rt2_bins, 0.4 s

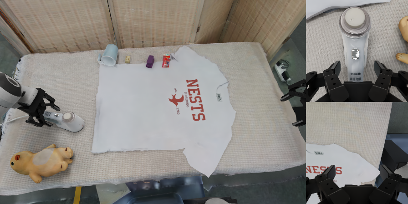R 310 -501 255, 0 28 -96, -100 -3 0, 85. L 460 397 71, -12 -35 -93, -95 30 1, 65. Camera 94 -10 844, 45 -5 -89, -10 -99 0

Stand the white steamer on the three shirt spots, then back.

0 128 128 128 128 128 128 0 128 128 128 128 128 128 59
